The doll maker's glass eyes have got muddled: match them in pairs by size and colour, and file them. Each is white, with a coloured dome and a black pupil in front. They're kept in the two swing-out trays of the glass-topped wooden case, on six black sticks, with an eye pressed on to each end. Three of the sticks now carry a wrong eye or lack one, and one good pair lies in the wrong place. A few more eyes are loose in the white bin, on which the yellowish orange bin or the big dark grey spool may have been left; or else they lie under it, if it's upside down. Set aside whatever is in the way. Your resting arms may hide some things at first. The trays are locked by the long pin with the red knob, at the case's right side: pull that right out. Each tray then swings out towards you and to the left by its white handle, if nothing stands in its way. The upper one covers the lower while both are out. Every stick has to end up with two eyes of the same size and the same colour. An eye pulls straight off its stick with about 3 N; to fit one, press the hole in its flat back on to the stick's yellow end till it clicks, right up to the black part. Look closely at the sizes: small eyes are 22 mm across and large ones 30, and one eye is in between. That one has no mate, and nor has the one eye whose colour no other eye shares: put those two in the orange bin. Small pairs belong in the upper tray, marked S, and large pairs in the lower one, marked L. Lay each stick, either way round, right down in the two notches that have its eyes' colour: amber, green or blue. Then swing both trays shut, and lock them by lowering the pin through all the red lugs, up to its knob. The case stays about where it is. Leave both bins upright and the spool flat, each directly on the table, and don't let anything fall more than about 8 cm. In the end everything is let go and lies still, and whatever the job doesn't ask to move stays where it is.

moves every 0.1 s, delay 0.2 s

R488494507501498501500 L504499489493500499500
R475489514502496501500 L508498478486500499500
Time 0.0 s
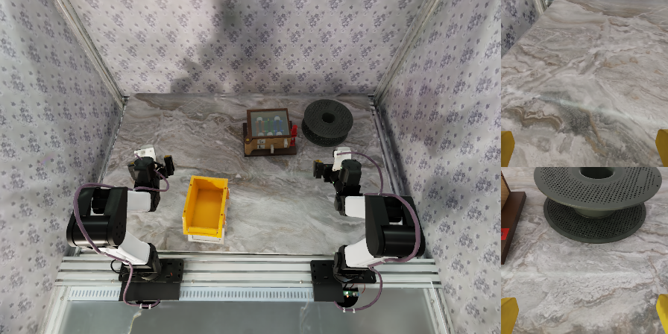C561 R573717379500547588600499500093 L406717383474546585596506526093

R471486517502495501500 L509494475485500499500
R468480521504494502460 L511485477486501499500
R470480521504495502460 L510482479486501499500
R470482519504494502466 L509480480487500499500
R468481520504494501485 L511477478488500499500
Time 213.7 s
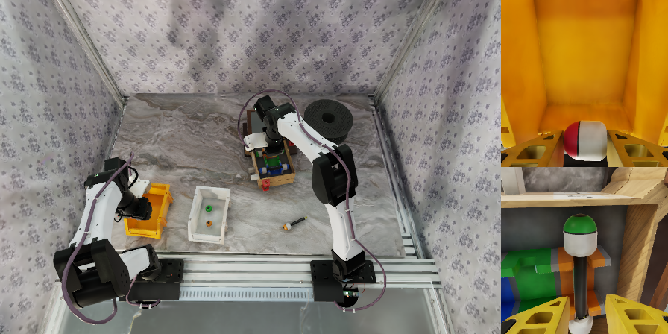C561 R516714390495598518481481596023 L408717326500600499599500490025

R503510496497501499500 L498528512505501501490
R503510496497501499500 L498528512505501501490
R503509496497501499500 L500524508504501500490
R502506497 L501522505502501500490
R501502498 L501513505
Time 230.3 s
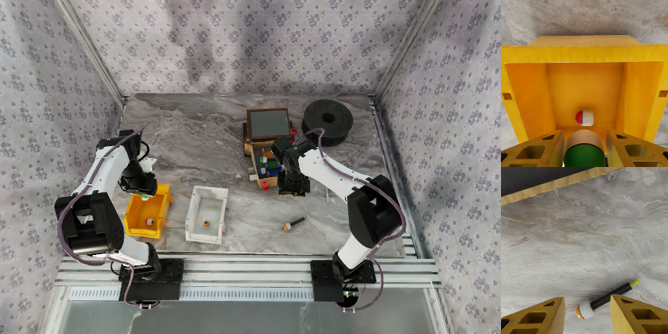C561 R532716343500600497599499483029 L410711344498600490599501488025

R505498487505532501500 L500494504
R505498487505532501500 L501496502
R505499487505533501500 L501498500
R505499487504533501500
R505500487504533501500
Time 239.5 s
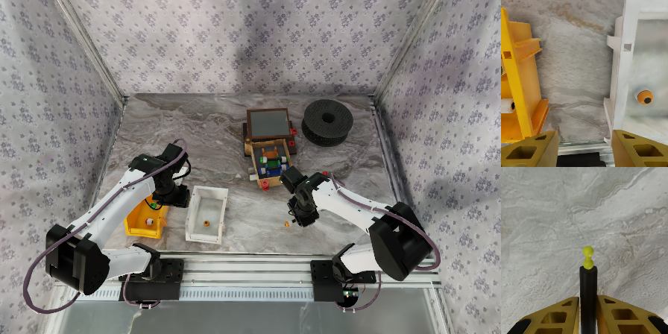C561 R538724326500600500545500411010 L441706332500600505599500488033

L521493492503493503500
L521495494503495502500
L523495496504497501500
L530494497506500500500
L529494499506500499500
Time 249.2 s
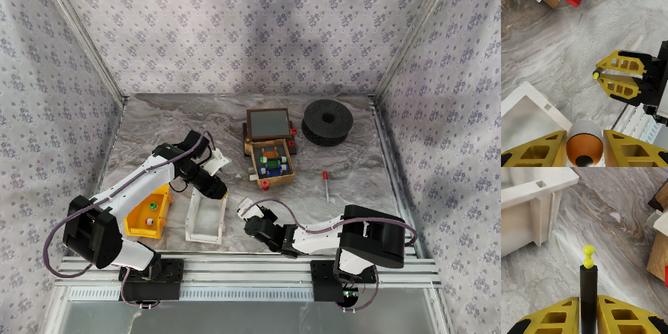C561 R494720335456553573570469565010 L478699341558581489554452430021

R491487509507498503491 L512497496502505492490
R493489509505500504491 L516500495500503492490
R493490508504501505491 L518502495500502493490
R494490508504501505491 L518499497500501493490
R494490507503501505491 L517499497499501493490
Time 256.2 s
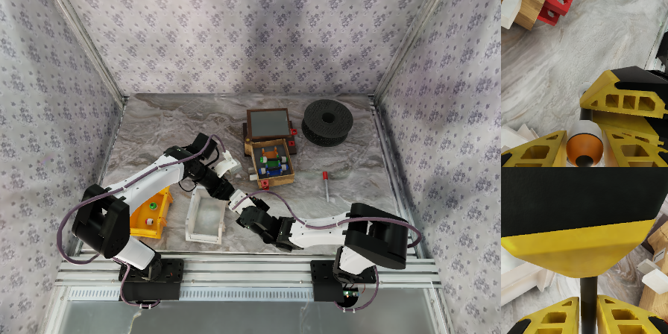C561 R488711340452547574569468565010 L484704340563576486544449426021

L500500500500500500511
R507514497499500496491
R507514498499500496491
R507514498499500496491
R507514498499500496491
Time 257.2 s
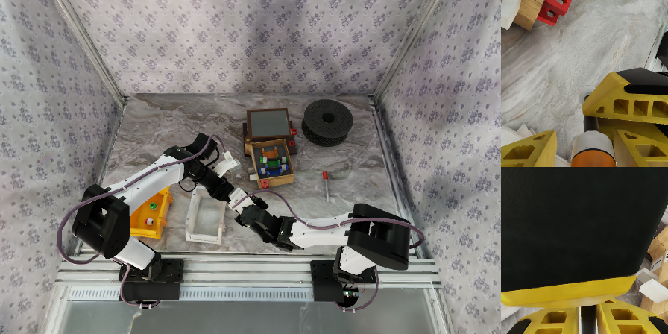C561 R487707340450544575571470564010 L484704340563576486544449426036

R504510499499500496491 L471482495501501499500
R502506499 L465482497500499499500
R501502499 L475486496
R501502500 L487489494
R506491499497494494491 L496489493500502498500
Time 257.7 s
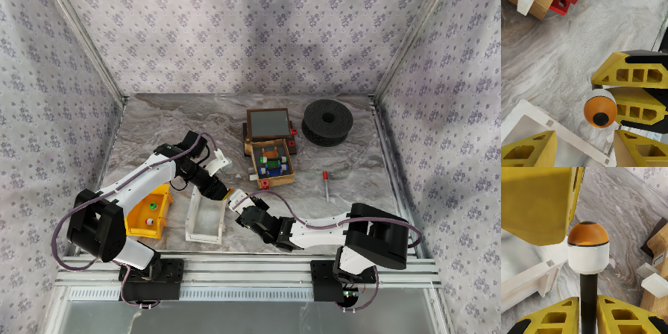C561 R488709340451545575570469564010 L475702341562577487546451426036

R510480498495487489491 L498489495500501497500
R516472500494484488491 L499488496500501497500
R515464501494483490491 L500489498501500497500
R516470503493480488491 L500492500
R519480505491478484491 L501495502
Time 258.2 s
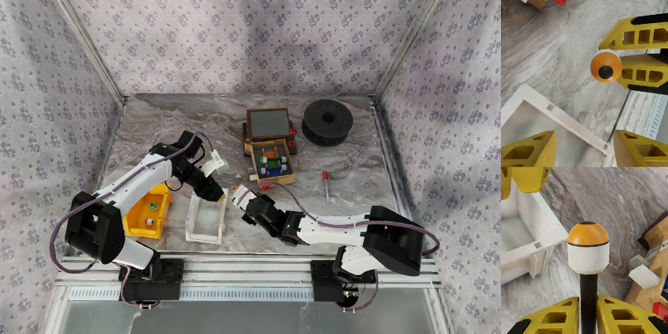C561 R494705342451554568562467571009 L474700338562577485544450426036

R521489510489478481491 L500497503
R520494512488477480491 L501499502
R518493514489476481491 L500499502
R518496516488476480491
R518498517488476480491
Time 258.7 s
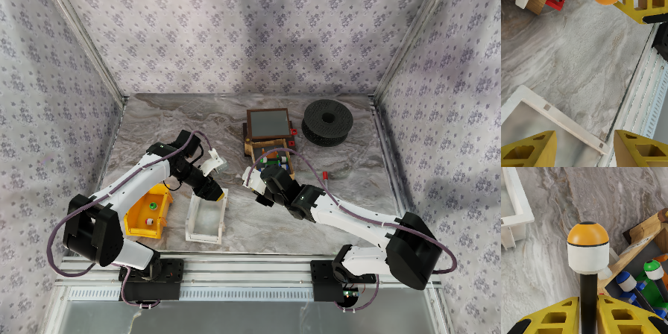C561 R504700351455572553542465584009 L474699339564576486543449425036

R518497518488476481491
R517498518487476482491
R518499518486476482491
R517501519486477481491
R518502520486478481491
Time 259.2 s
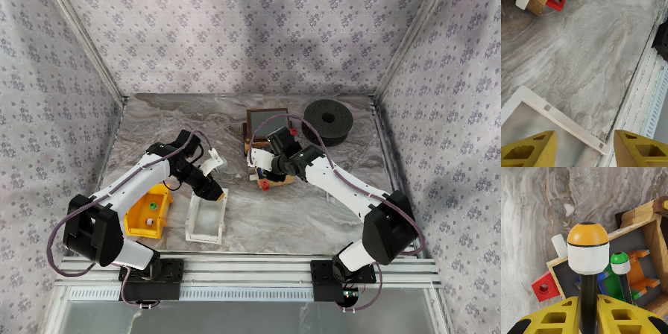C561 R512699366466588534517470594010 L474699339564576486543450425036

R517505521486480481491
R518506522487481481491
R516505509489486485491
R513507507490487487491
R509508508489488489491
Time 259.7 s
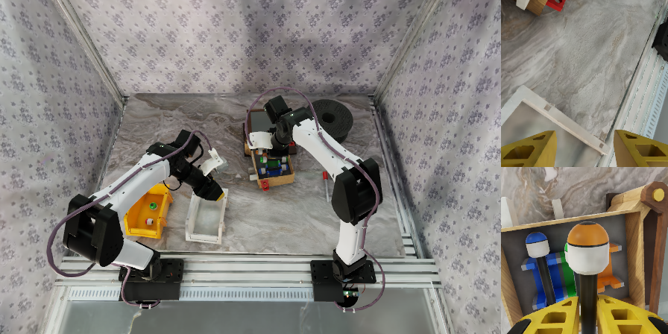C561 R516701382480596520493479597010 L474699339564576486543450425036

R502510517490490491491
R502514516491493493491
R504513507491494494491
R506512497492496495491
R507511493493497496491
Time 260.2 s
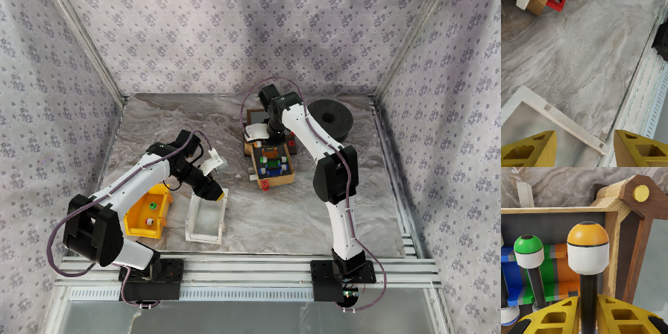C561 R515705391486598512483485597010 L474699339564576486543450425036

R508512489493498497491
R507513489493498497491
R507516490493498497491
R507516491493498497491
R506518492494498497491
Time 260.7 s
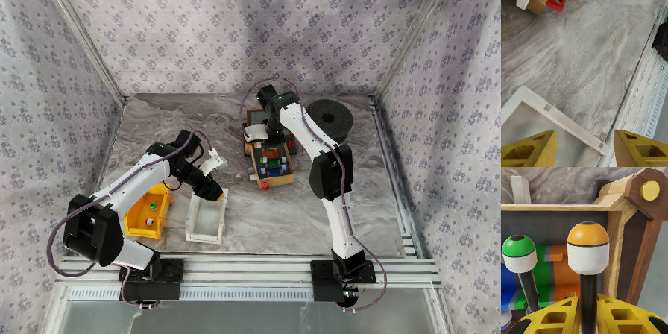C561 R515708392488599510482488598010 L474699339564576486543450425036

R506518493494498498491
R506515493494498498491
R504510495496499499491
R504508495496499499491
R504507495496499499491
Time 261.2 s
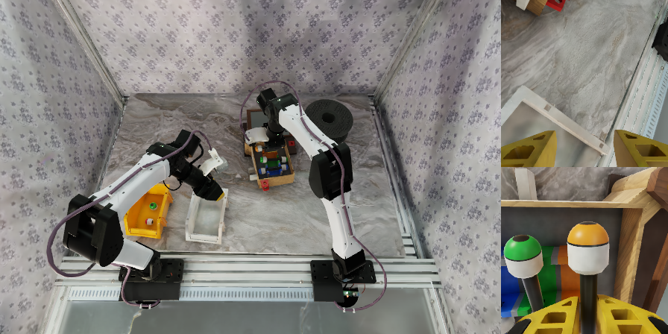C561 R516711391489599507481491598010 L474699339564576486543450425036

R504506495496499499491
R504506495496499499491
R503506495496499499491
R502504495497499499491
R501502495
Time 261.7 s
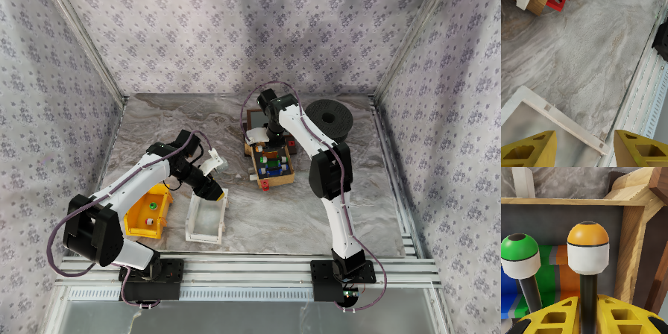C561 R516712391489599507481491598010 L474699339564576486543450425036

R500500495
R500500495
R500500496
R500499497
R499499498
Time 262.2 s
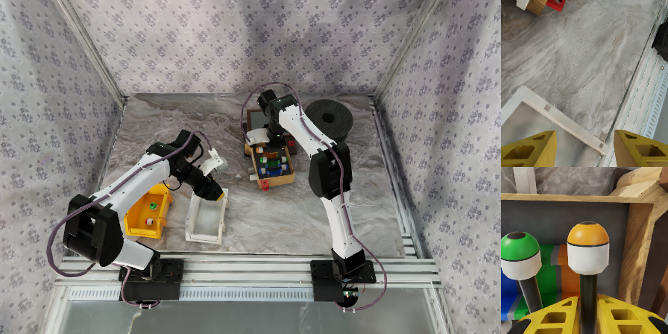C561 R517713390490599505481493598010 L474699339564576486543450425036

hold
hold
hold
hold
R498499501
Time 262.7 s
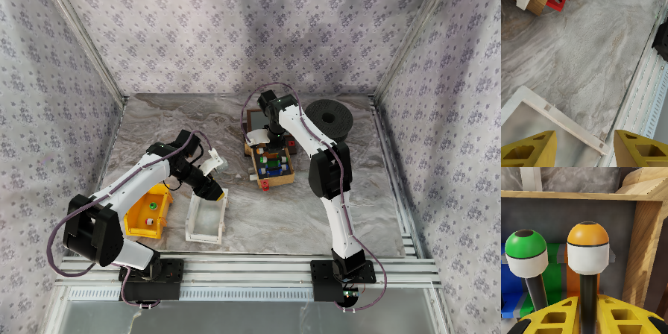C561 R517713389490599504481494598010 L474699339564576486543450425036

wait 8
R500502502501502500491
R500505503502504500491
R500511503502504500491
R500518503502504500491
R502520501501504499491
R502518501501503499491
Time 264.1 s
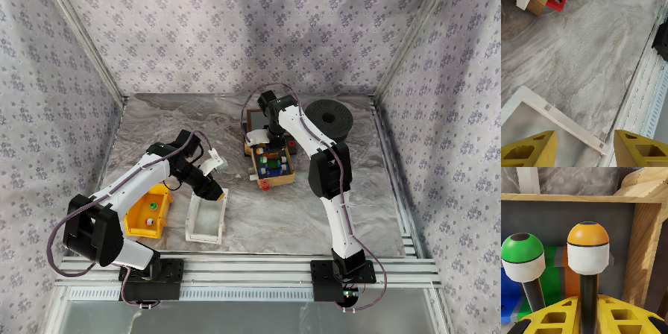C561 R517715389491599504481495598010 L474699339564576486543450425036

R501511502502503499491
R502508501501503499491
R502505501501503499491
R503504501501503499491
R503504501501503499491
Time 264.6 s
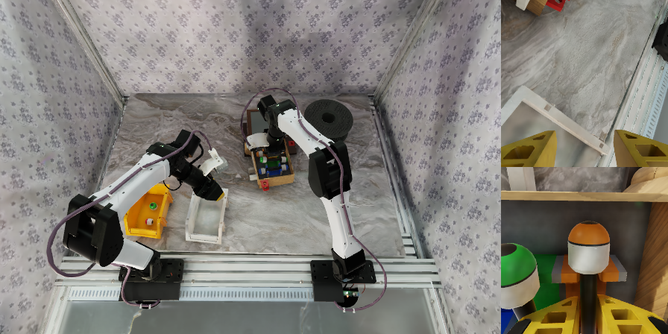C561 R517719389491599504482495598010 L474699339564576486543450425036

R502504501501503499491
R502503501501502499514
R502502501501501499509
R502502501501501499507
R503501499
R503500499
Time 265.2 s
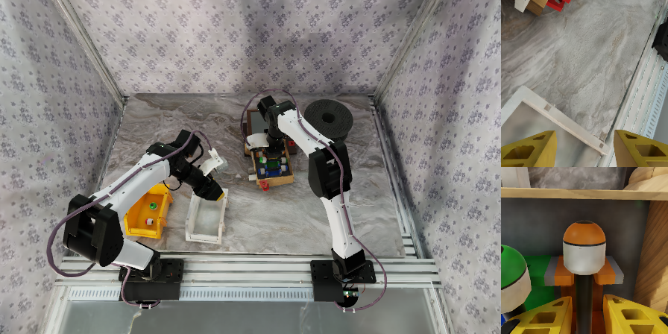C561 R517720390490599504484494599019 L474699339564576486543450425036

R503499499
R502499499
R502499498
R501499498
R502499498
R501499499
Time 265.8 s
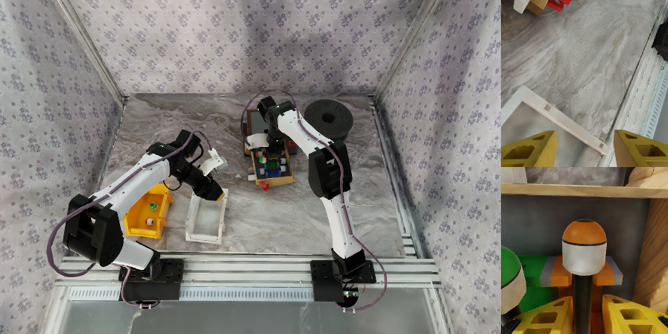C561 R517720390490599505484494599018 L474699339564576486543450425036

R505488494498500498500
R508477489496499498500
R509466490497499498500
R508456493499499499500
R515456504506503502500
R525460512511507504500
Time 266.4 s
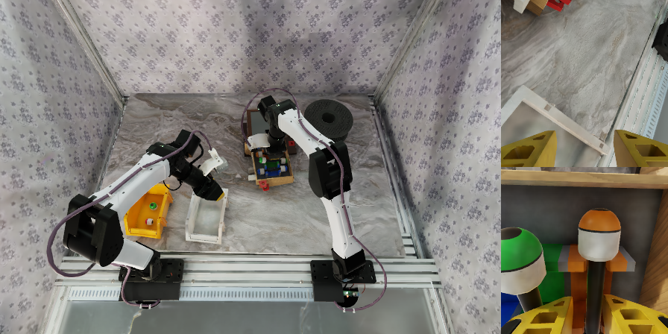C561 R519716387494600501484498599018 L474699339564576486543450425036

R537465512512510504500
R541468516513512505500
R539470518514512505500
R524476517513508505500
R524477515512508504500 L509501513504502498500
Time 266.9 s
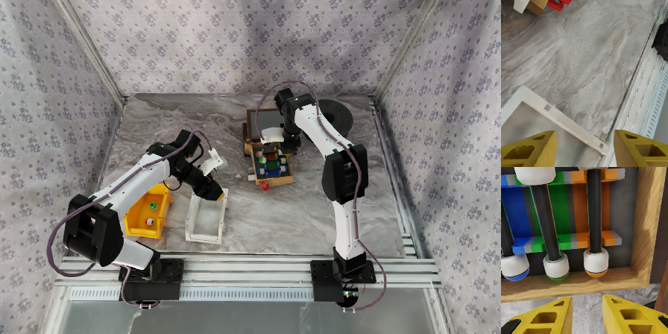C561 R534707388494599508496491600018 L474699339564576486543450425036

R526476513512508504500 L517502525508503495500
R533474512512510504500 L524503536512504493500
R530474513512509504500 L523500532514504492500
R529473514513509504500 L526498535516505491470
R529475513512508504500 L528496538518505489470
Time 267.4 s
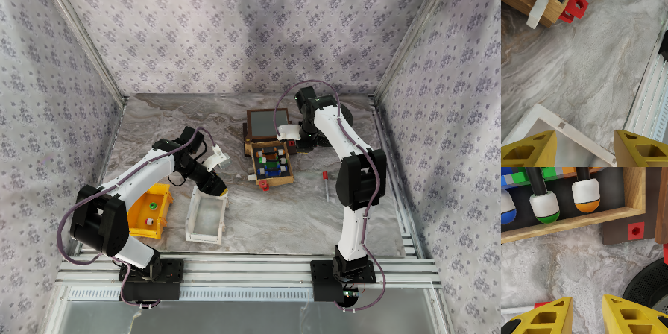C561 R547703387495599515508486599018 L478702346565575489543452424036

R533475512512508504500 L533497543519506488486
R528476513512507504500 L529496534517507489500
R528475512512508504500 L526500530518508488500
R530475511512509504500 L524503527520509487500
R533475510511511505500 L522508526521509486500
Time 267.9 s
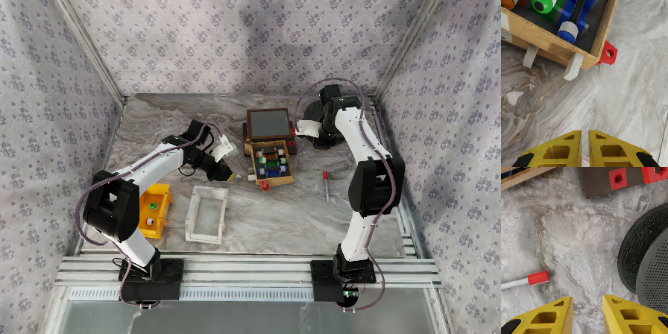C561 R560700387496598521520480596018 L484704359570572499538461416002

R526488500505514503500 L519512524522509485500
R514503491499516501500 L517514523524510484500
R503506491498512501500 L515506518521509486500
R499504493496515500500 L510506518524509485500
R497499496496519499500 L507507516527509484500
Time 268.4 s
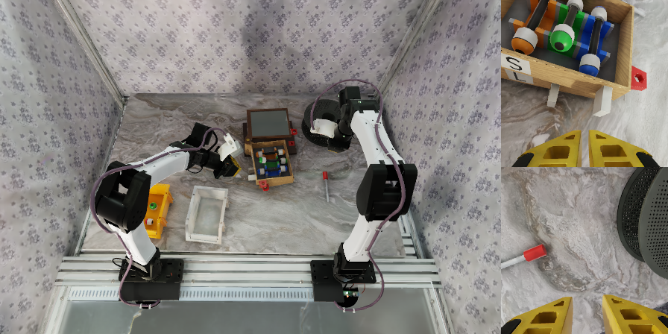C561 R571701383499598519536483592018 L490711368578562507528475407002

R496498496494524499517 L503520509525509485500
R496499497493527499517 L501527504522509486500
R498503498493529499510 L513509505518508489500
R498507495492530499500 L525487509516507490500
R498510492490529499500 L525476508514506492500
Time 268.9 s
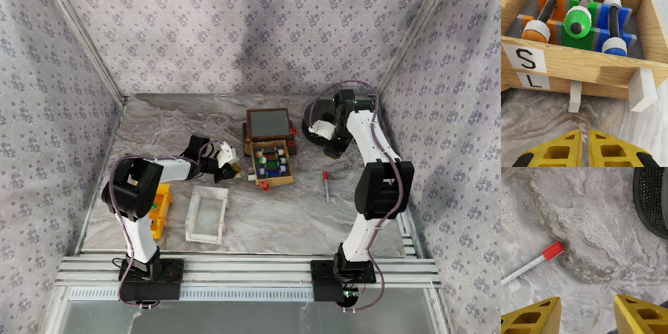C561 R571702380505599511559488580035 L489723371585551513522488403002

R497511492490529499500 L520478506511505493500
R497512491490529499500 L513486501507504495500
R496512490489529500500 L509491499505504496500
R496512490489529501500 L509492498504504496500
R496512490489529502500 L509491498504504496500
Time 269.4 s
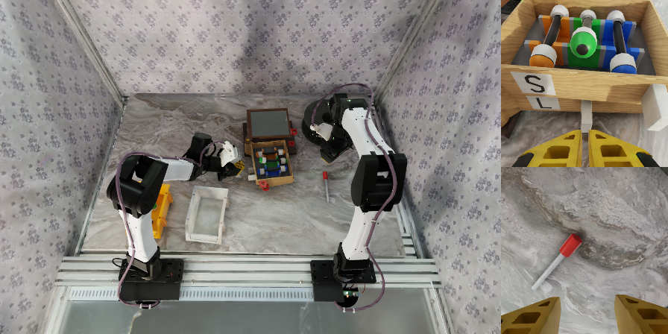C561 R571708375507600495582497557035 L492719374587546516520496402002

R496512489489529502500 L508493498503503497500
R494512489488529502500 L506495498502503498500
R496514488488530501500 L503497499
R498516487487530500500
R500516486488526500500
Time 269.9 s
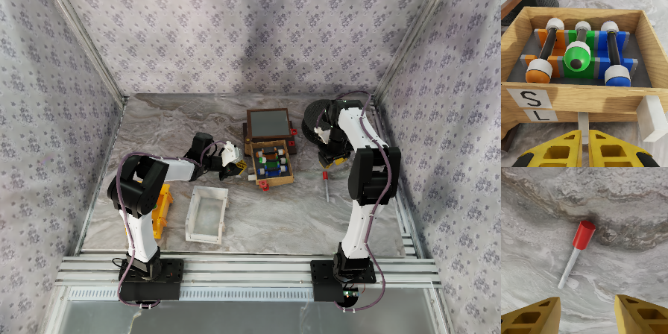C561 R571714370505598480596501528035 L494717374589543514516499401002

R500516486489521500500
R499516486490517500500
R498512488491512500500
R497512494494508501500
R497511499497506502500
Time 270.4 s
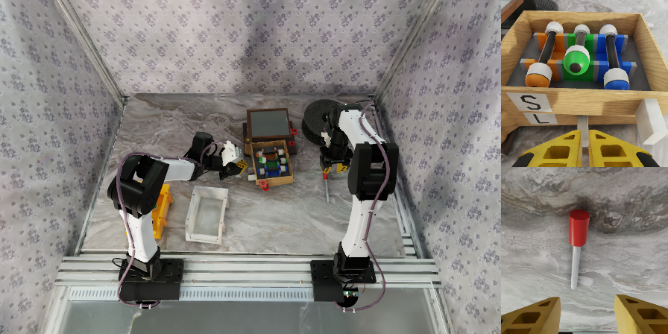C561 R572718366502596470600499506035 L495717374589543514516499401002

R497512501498504503500
R497513504500504503500
R497515507501503503500
R497515508502503503500
R497513508502503503500
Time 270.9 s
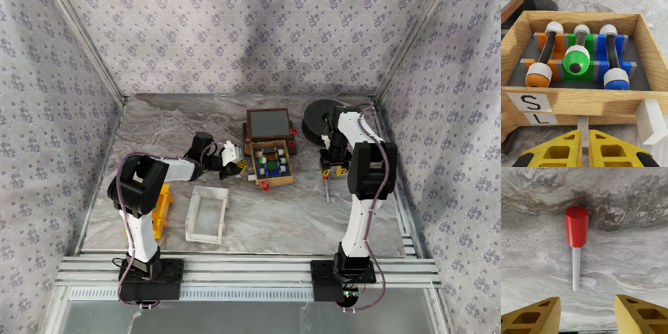C561 R572721365502595469600499503035 L495717374589543514516499401002

R497510507501503503500
R497508506500503503500
R497507505500503503500
R497507504499503503500
R497506504499503503500
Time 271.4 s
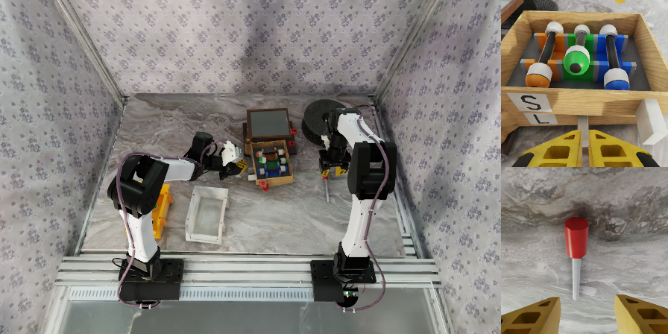C561 R572722366502596471600499503035 L495717374589543514516499401002

R497505504499503502500
R498502505
R498498506
R499497505
R500498503
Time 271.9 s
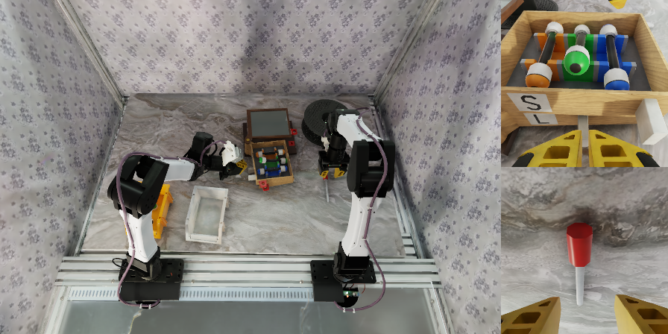C561 R571724367499595470600501500035 L495717374589543514516499401002

hold
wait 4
R491489504503493502500 L485499504498495502500
R482479510507486504500 L471498507497490505500
R480477510507485504500 L469498507497489505500
R478476507507482505500 L463490514500486505500
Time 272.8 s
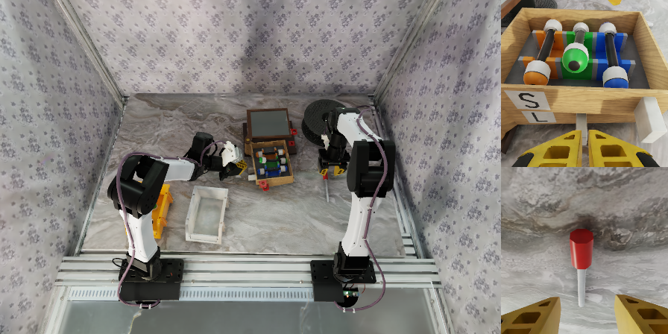C561 R570723369499596473600501501035 L493718374589544514517497402002

R478476503506480506500 L461484518503485505500
R480475501507480506500 L460482519504484505500
R478472501508477506500 L458484522504484505500
R475469501509474507500 L458486524504484505500
R479472501508478506500 L467491517503487504500
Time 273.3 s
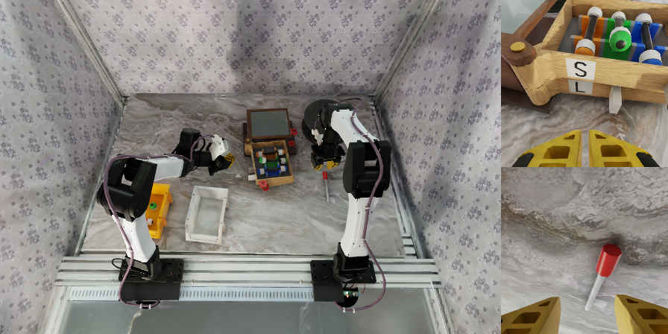C561 R564720373499598478598506520035 L481714382583548529533499406002

R478473502509476507500 L479491511503491503500
R477473501509474508500 L489489505504495502500
R473472502510471509487 L493488503504496501500
R469470504511469509487 L493488503504496501500
R468470505512468509492 L493488503504497500500
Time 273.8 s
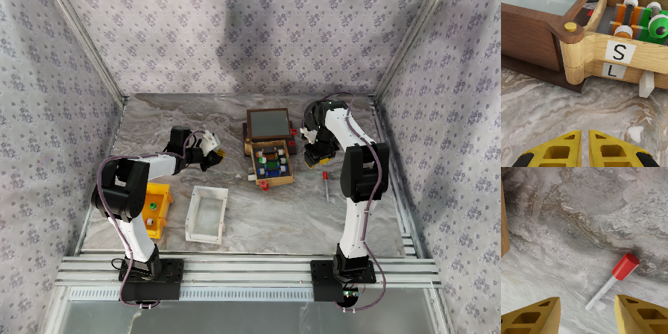C561 R556715374497599484588510545030 L474715386579550535541500409002

R469471506513468510500 L493487502504497500500
R470472505513468510500 L494490502503497500500
R470473507513468510500 L495496500
R468474509513469510500 L497502500
R467476509513469510500 L498504500
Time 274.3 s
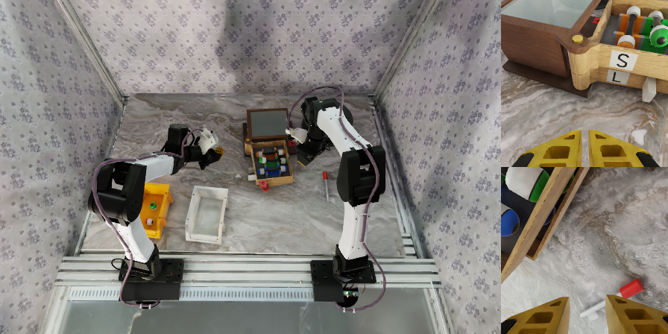C561 R547711375493599489567513573022 L473711386578549539543503410002

R467481508512469510500
R467486507510469510500
R467487507510470510500
R466488508510470510500
R466490507510470510500
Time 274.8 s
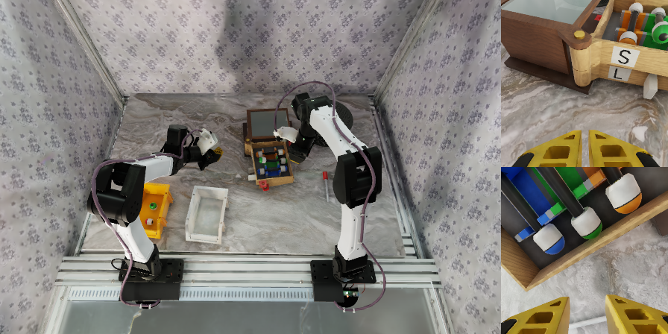C561 R537707377487599494539510591022 L472712386578550539543503410002

R466492507510469510500
R466494507509469510500
R466495508509470510500
R467498508509474509500
R468500508508477509500
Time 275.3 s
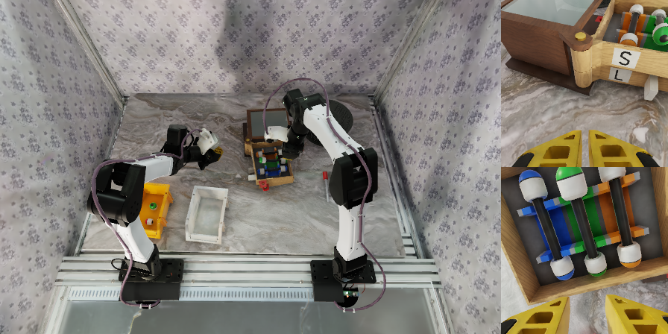C561 R528704379479598498508504600022 L472711386578549539544503410002

R476506505506484507500
R482510503504488505500
R488512500502492503500
R491514497500494502500
R492515495499494502500
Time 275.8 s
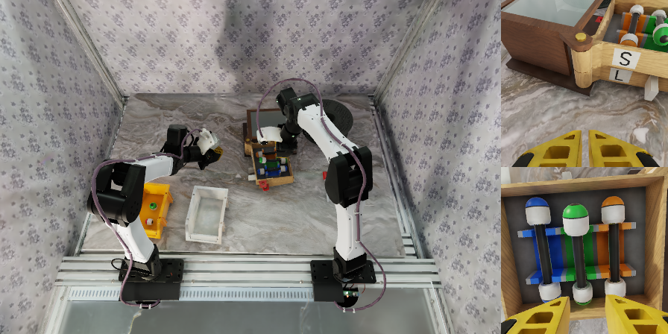C561 R522705382475597500493498600022 L472711386578549539544503410002

R492516495499495502500
R492516494499495502500
R492515495499495502500
R491511496499495502500
R491508497500495502500
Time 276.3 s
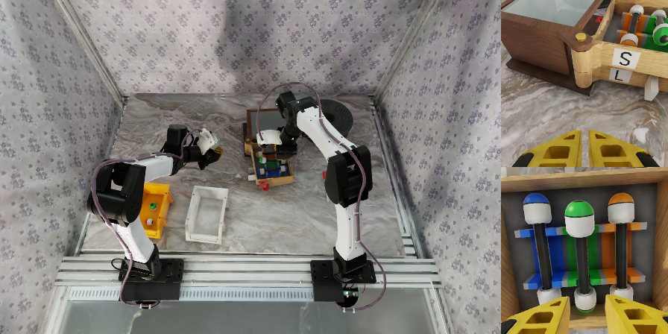C561 R523708380475597498493500600022 L472711386578549539544503410002

R491507497500495502500
R491506497500495502500
R491505497500495502500
R491505497500495502500
R493504497500496502500
